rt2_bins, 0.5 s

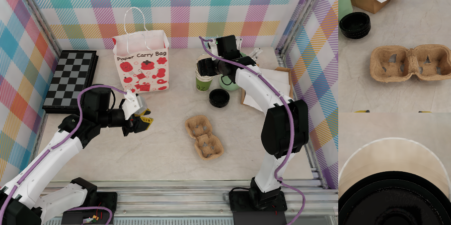R 490 -159 202, 68 19 -71, 27 -96 0, 72. L 225 77 254, 29 -85 -45, -95 -32 0, 29. Camera -171 2 949, 51 1 -86, 0 -100 -1

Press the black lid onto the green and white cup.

0 128 128 128 127 128 128 70 128 128 128 128 128 128 174
